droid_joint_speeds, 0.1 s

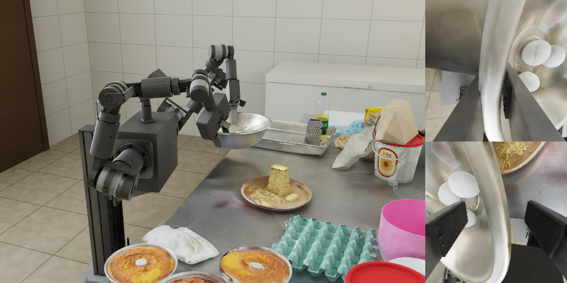R joints 74 95 97 68 30 81 27, 397 -92 245, 17 48 -86, -29 -81 -51, 62. L joints -55 73 5 -72 -143 89 -79, 411 138 243, 13 -42 -90, 22 -87 44, 8. Torso joints 377. Base. Head 0 44. Camera 658 -1647 806, -18 92 -34, 98 19 0

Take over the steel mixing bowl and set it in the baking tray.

[0.02, -0.06, -0.03, -0.14, -0.05, 0.17, 0.04, 0.26, 0.00, 0.00, 0.00, 0.00, 0.00, 0.00, 0.00, 1.00, 0.000, 0.000, 0.000, 0.00, 0.00, 0.00]
